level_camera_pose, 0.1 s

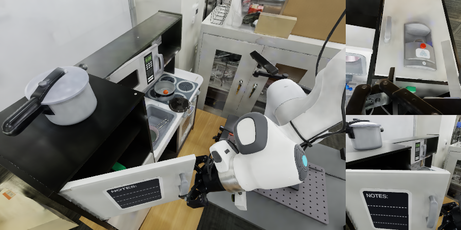R 34 573 201, -64 75 15, -22 1 -98, 88. Camera 691, 0 75 66, 100 0 0
R508643300436575515478501402088

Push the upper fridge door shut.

R504642317437575518473500404088
